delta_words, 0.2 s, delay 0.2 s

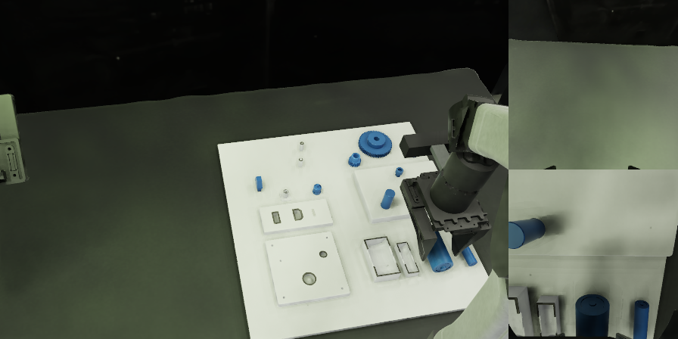R 299 676 383, -2 100 5, 99 1 17, 51. L -323 499 383, -15 72 68, 98 0 21, 73. Camera 714, 1 78 63, 100 -2 0

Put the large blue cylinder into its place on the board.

R left 3 down 2 away 10 tipaway 2 close 1 L right 0
